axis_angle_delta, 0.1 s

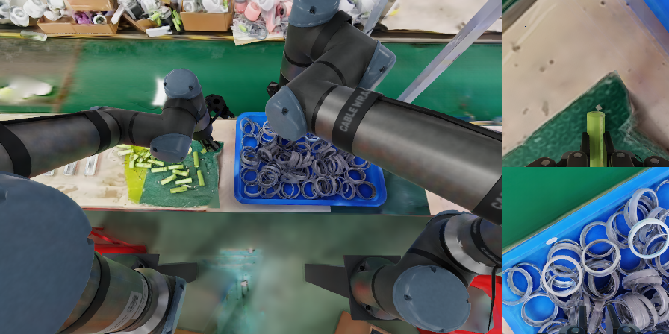R 454 -98 176, 0 0 -100, -50 -87 0, 19. L 419 151 31, 1 0 -100, -65 -76 0, 14. Camera 69 3 747, 36 0 -93, 1 -100 0

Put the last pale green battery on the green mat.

right position: 0.0 0.0 0.0; gripper: 1.9
left position: -0.1 0.0 -0.5; rotation: 0.61 0.79 0.00 0.4; gripper: 2.9
